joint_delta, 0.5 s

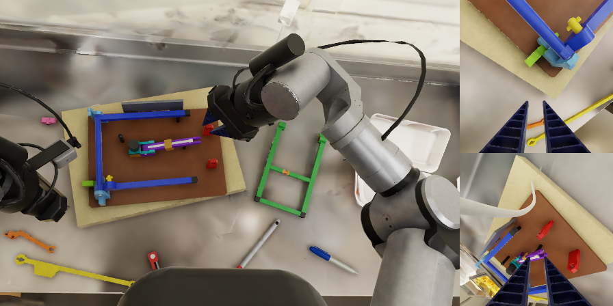R joints -71 -44 47 -82 -84 76 -7, 458 -48 133, 15 39 -91, -57 -72 -40, 22. L joints -43 88 -51 -124 86 62 79, 289 246 79, 7 -25 -97, -61 -78 16, 23. Camera 142 10 878, 32 -13 -94, 1 -99 14

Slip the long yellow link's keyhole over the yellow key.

R550464476398536463336502 L549532515489517484318501
